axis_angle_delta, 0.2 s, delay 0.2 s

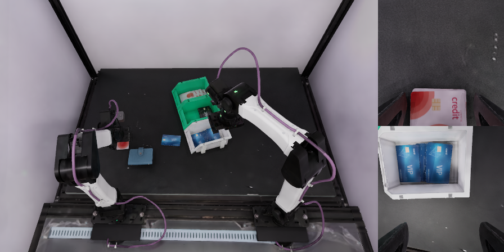R 293 -92 190, 18 5 -98, 29 -96 1, 63. L 355 348 21, 54 3 -84, 8 -100 2, 60. Camera -170 11 970, 51 3 -86, 2 -100 -2

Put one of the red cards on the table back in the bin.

right rotation: 0.60 -0.71 -0.37 0.1; gripper: 6.4
left position: -0.6 -0.1 -0.7; rotation: -0.32 0.90 -0.30 1.7; gripper: 5.9
